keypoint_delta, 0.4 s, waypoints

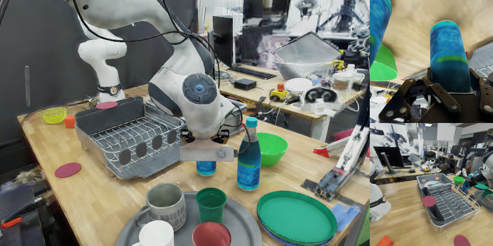R 44 406 695, 6 76 65, -99 -1 11, 65. Camera 515, -2 42 91, 100 6 0

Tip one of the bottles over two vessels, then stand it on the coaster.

R499489506462501502542503494
